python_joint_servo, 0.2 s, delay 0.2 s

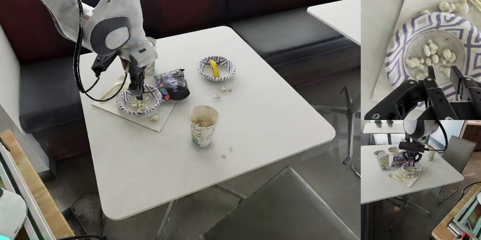R joints 23 22 -8 -135 6 159 55, 500 124 55, 2 0 -100, 72 70 2, 28. Camera 185 -433 637, 44 49 -75, 75 -66 0
arm.servo_j([0.407, 0.387, -0.147, -2.357, 0.108, 2.770, 0.959])
arm.gripper.move(0.028)

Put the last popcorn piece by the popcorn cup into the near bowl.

arm.servo_j([0.441, -0.002, -0.191, -2.552, -0.019, 2.563, 1.052])
arm.gripper.move(0.081)
